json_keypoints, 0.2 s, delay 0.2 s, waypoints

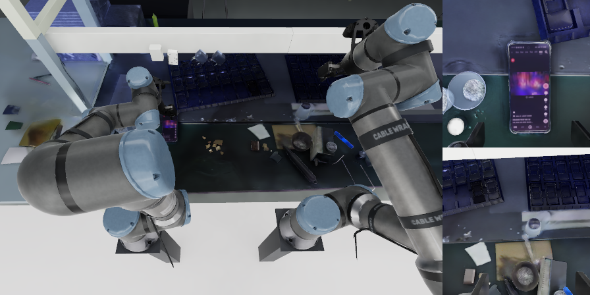R 380 -374 399, 48 -2 -88, -3 -100 1, 88. L 450 253 113, 25 0 -97, 2 -100 1, 88. Camera -199 10 920, 52 -2 -85, -2 -100 1
{"right": {"points": [322.2, -371.7, 503.8, 381.5, -320.7, 398.0, 378.5, -428.3, 399.3]}, "left": {"points": [419.5, 253.8, 229.3, 450.4, 199.7, 113.5, 448.6, 307.2, 112.7]}}

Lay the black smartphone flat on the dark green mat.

{"left": {"points": [427.6, 245.7, 204.6, 455.8, 191.3, 88.2, 454.0, 298.8, 87.2]}}
